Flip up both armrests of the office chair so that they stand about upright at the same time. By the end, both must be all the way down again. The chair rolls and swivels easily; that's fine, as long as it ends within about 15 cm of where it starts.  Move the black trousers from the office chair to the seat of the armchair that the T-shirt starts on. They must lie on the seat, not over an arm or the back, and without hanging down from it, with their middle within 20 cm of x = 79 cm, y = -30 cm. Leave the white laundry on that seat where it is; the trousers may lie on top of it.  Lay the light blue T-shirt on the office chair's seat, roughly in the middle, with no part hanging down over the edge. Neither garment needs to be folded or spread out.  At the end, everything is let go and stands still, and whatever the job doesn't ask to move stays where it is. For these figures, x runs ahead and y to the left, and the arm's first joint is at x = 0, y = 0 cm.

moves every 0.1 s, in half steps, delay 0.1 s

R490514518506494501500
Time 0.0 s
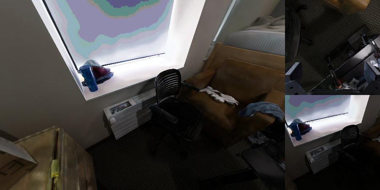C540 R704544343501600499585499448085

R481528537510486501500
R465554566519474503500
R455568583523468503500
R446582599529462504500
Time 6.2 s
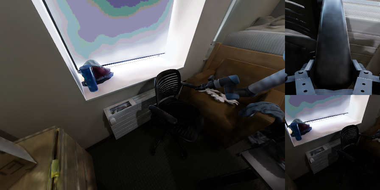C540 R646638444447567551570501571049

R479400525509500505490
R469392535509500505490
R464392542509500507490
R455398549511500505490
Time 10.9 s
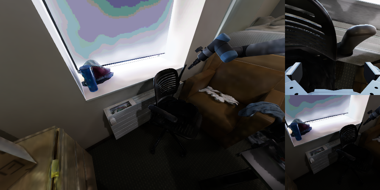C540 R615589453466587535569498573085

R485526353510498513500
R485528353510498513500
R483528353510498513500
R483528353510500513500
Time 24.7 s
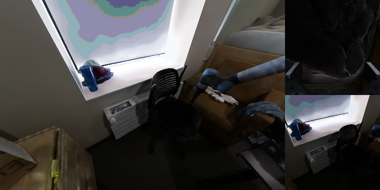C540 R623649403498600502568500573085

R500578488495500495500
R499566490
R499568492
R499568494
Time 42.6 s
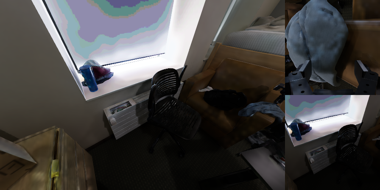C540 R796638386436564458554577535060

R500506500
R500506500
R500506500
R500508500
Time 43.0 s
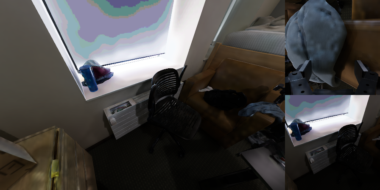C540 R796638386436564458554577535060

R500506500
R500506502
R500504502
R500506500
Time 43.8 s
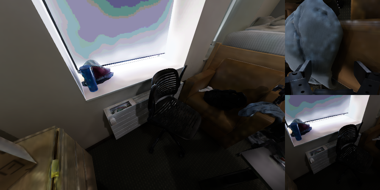C540 R796640386436564458554577535060

R500500500
R500500500
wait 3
R495496497
R489492494
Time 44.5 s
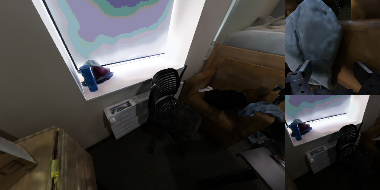C540 R796641386436564458554577535060

R480492487
R478492485
R473494484
R474494486
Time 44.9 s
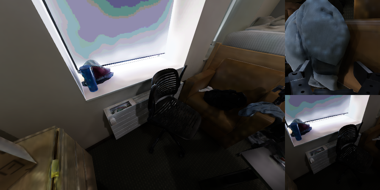C540 R792641383435564458554577535060

R474494486
R476494485
R487492492500500500460
R494492499500500500460
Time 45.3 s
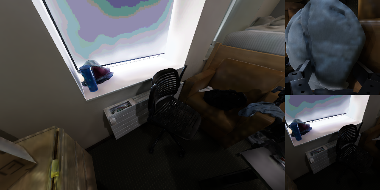C540 R788641380435564458553577535059

R500492502500500500460
R500496502500500500460
R500496502500500500471
R500496502502500500482
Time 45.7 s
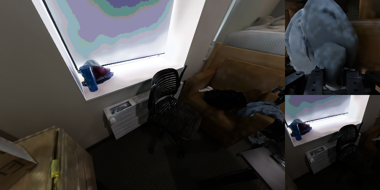C540 R787640380435564458553577535014

R500498500502500500489
R500498500500500500491
R502498500500500500491
R502500500500500500491
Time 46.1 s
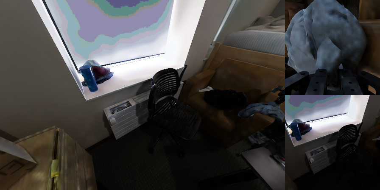C540 R787640380435564458553577535009

hold
hold
hold
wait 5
R498476500501500496491
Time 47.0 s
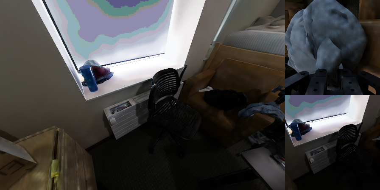C540 R787640380435564458553577535009

R496450501505500491491
R492408499508500487491
R488384502512500482491
R486364502513500480491
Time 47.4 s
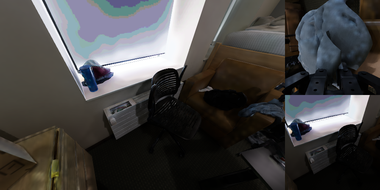C540 R787630380439569460558573537009

R484362502513500480491
R486360502513500480491
R484360502513500480491
R484360502513500480491
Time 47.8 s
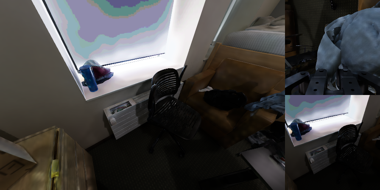C540 R785605380448579467566562542009

R482362501511498480491
R472376504511498480491
R463388507512498482491
R444412516512500484491
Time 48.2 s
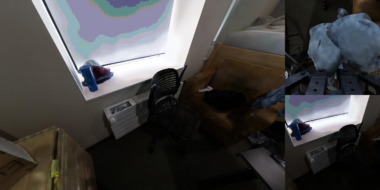C540 R782582381458587473573550547009

R430426520512498484491
R403456530510498484491
R386474537510496486491
R367498543508496489491
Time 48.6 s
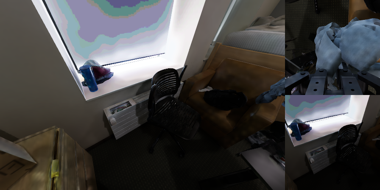C540 R769571385467592478577539551009

R359508547508496489491
R353518547508496489491
R354518549508496489491
R353518547508496489491
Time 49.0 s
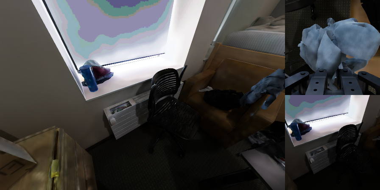C540 R744573394474595482578531554009

R353518547508496489491
R353520547509496491491
R353522547509496491491
R353522547507496491491
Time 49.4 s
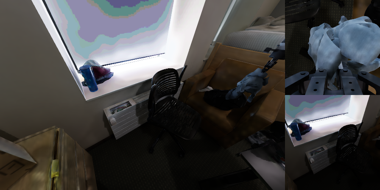C540 R718577403481597487579523557009

R353522547506496489491
R356522549506496489491
R356522549508496489491
R354522549509496491491
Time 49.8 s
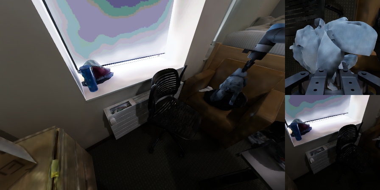C540 R692581412488599491579515560009

R356522549509496491491
R355522543507496491491
R356524539506496489491
R358526524507498491491
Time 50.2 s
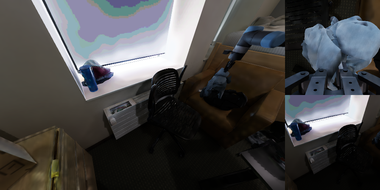C540 R666585420495600496578507562009

R360530512507498493491
R368532493505498495491
R372532482
R378534467
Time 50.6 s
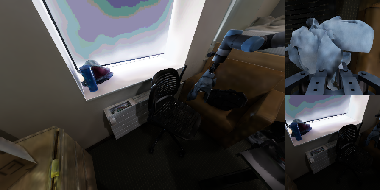C540 R642590422499600499577501563009

R379536457502498498491
R381540444
R382542440
R384544438
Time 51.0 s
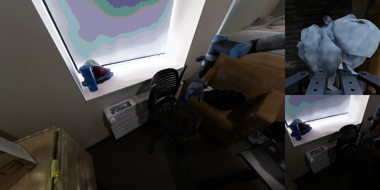C540 R621597414500600500577500564009

R386546440
R406556451
R424568462
R452582477
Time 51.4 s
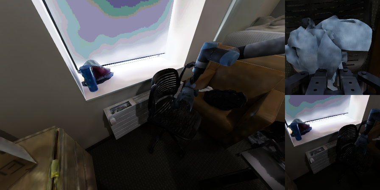C540 R602606404500600500577500564009

R465590485
R483600494
R490608497
R494606499
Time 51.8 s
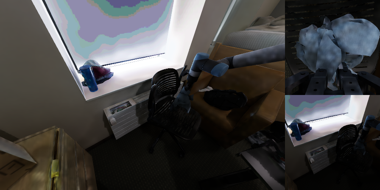C540 R597622403500600501577499564009

R494598499
R494590499
R492586499
R492584499
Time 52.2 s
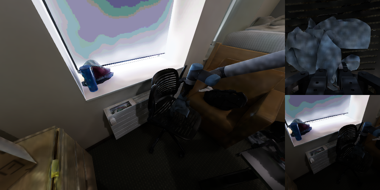C540 R596640403500600500577500564009

R490582501
R492582501
R490582501
R492582501
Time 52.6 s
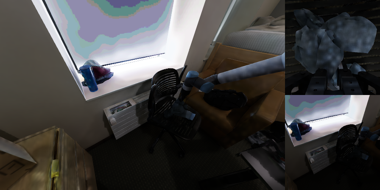C540 R595654404500600500577500564009

R490582501
R492582501
R492584501
R492574501
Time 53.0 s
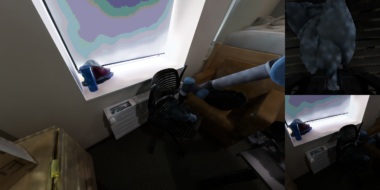C540 R594669405500600500577500564009

R492562499
R493536497
R497516496
R497502496
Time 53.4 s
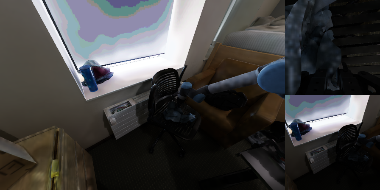C540 R594679405500600500577500564009

R497502496
R497502496
R497502496
hold
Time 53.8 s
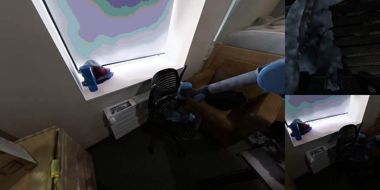C540 R594679405500600500577500564009

hold
hold
hold
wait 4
R500500500500500500540
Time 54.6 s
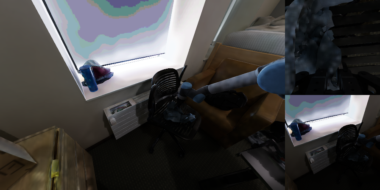C540 R593679405500600500577500564009

R500500500500500500540
R500500500500500500540
R500500500500500500529
R500500500500500500517
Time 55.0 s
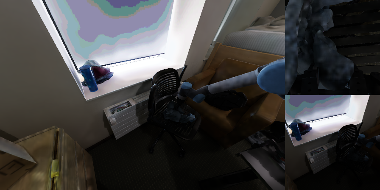C540 R593679405500600500577500564038

R500500500500500500505
hold
hold
hold
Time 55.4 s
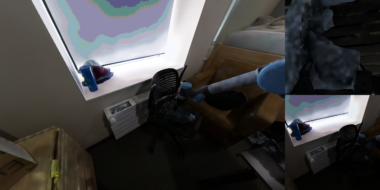C540 R593679405500600500577500564049

hold
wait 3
R500478500
R500456500
R500428500
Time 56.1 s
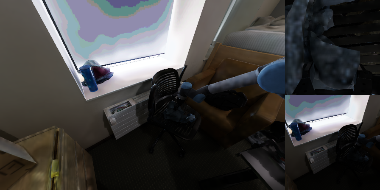C540 R594678404501600500577500564049

R498416502
R499408504
R499410504
R500402502500500502536
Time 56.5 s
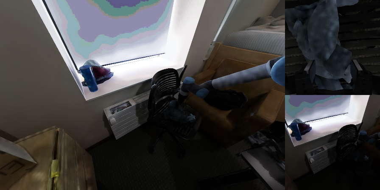C540 R594665404501600500577500564049

R504394499500500502536
R507380495500500500534
R511370494502502500522
R513368494502502500510
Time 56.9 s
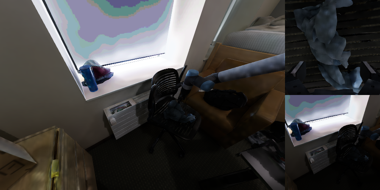C540 R595647403501600499577500564079

R513374494
R512402496
R510424499
R504458501
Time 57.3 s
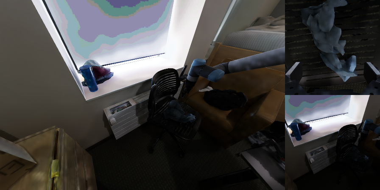C540 R596628401501600500577500564085

R503476504
R503488504
R503488504
R503488506
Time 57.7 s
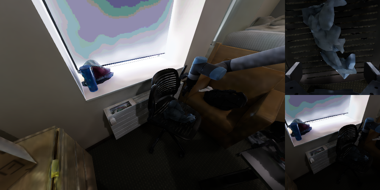C540 R597625401501600500577500564085

R501492504
R501496504
R500496502
hold
hold
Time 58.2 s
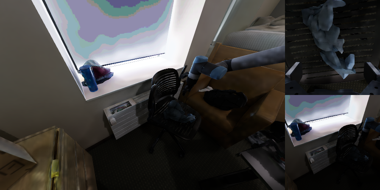C540 R597624401501600500577500564085

hold
hold
R482488486505498505500
R462474473510498511500
R430452447519496521500
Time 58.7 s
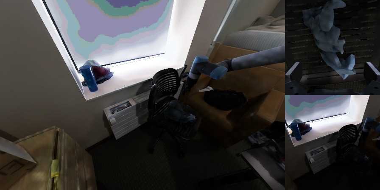C540 R596623400499600502577500564085

R409438432524494527500
R393428418531492530500
R389426417531494530500
R388426413531494532500
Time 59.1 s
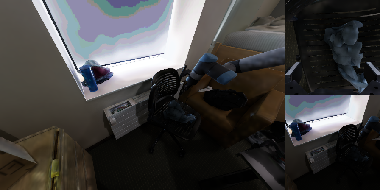C540 R580612389483597517575502567085

R388424413531494532500
R388424413531492532500
R388424413531494532500
R395430418529494530500
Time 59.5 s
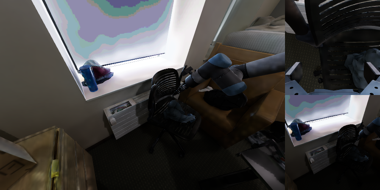C540 R560598374463586535572503570085

R402432421526494529500
R425450440519494519500
R445468455514496514500
R473492478507498505500
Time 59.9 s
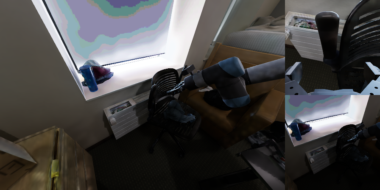C540 R543585362449573546569503573085

R488502488
R497510496
R497508496
R497508496
R497508496
R500506498
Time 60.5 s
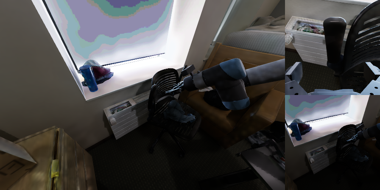C540 R541584360447571547568502573085

R500504498
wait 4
R482502517491500491491
R466504533483500482491
R436504562469500468492
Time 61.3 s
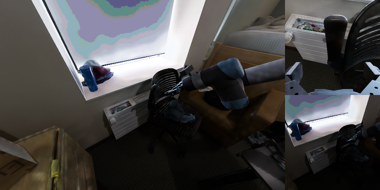C540 R539585361449574545568503573080

R422506576462500461500
R424514576465500465500
R440526563474500471500
R460542544486502484500
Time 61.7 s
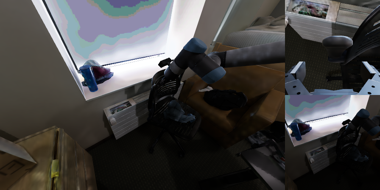C540 R526587373467591527568503573076

R467550535490502489500
R479554523
R483552521
R494532513500500500460
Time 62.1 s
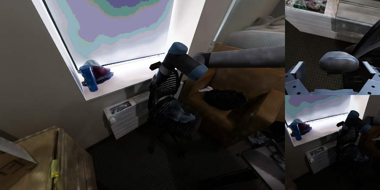C540 R520596378474594521569503572076

R499514508500500500460
R503498506500500500460
R503498504500500500470
R501496504500500500480
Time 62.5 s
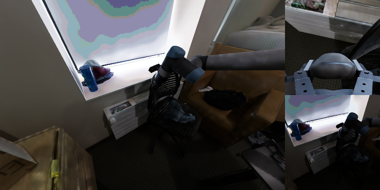C540 R520599379474594521569503572050

R503496504500500500480
R502496502500500500480
R503496504
R501496504
R501496504
R501496504
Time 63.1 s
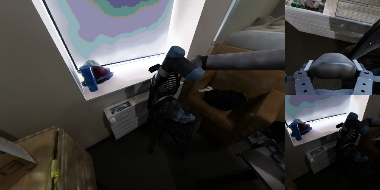C540 R520599379474594521569503572050

R500496502
R500496502
R500496502
R500496502
R500496502
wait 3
R502498500503500504490
R506498497505500505490
R511498490509500509490
R514500486512500510490
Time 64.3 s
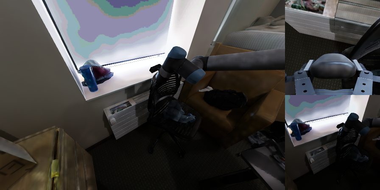C540 R521599379472593523569503572050

R521500479516500516490
R525502474519500519490
R531506465524500525490
R533510461526498527490
